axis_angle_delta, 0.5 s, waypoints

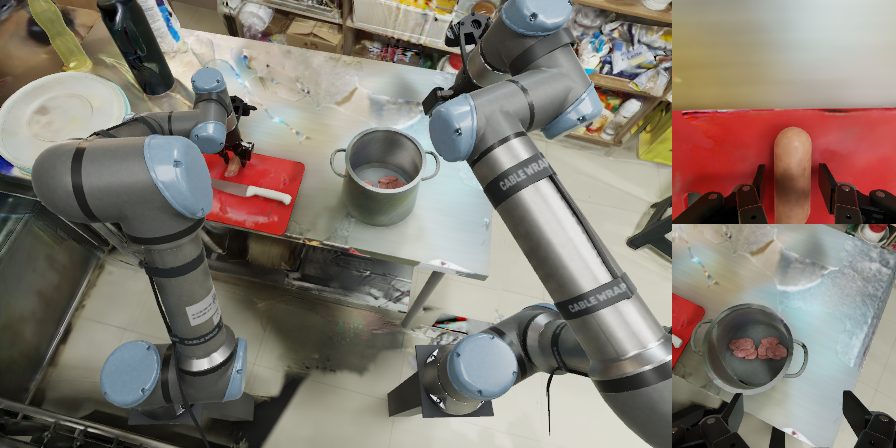R 456 -292 401, 30 7 -95, 21 -98 0, 88. L 618 232 28, 0 0 -100, -26 -97 0, 50. Camera -116 -42 1022, 46 -2 -89, -2 -100 1

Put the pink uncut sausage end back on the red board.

right position: 0.0 0.0 0.0; gripper: 8.7
left position: -0.7 0.4 4.7; rotation: -0.38 -0.92 0.00 0.7; gripper: 5.0
